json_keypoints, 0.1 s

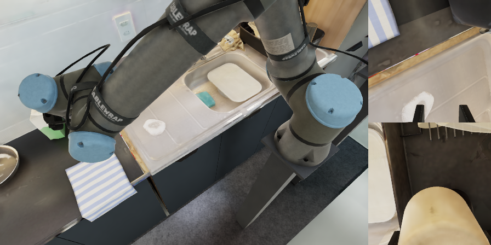R 480 -258 246, 0 11 -99, -15 -98 -10, 72. L 454 719 240, 43 -26 -87, 83 -27 49, 36. Camera -98 713 800, 52 -29 -80, -56 -83 -6
{"right": {"points": [480.5, -270.1, 365.0, 487.3, -212.5, 250.4, 473.2, -302.6, 240.9]}, "left": {"points": [403.2, 749.9, 344.1, 477.7, 711.5, 253.7, 430.8, 726.8, 226.2]}}

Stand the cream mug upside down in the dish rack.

{"right": {"points": [505.8, -329.2, 328.4, 510.5, -300.7, 209.1, 501.6, -351.7, 207.8]}, "left": {"points": [441.1, 781.7, 343.4, 497.3, 761.9, 235.5, 444.0, 771.5, 220.6]}}
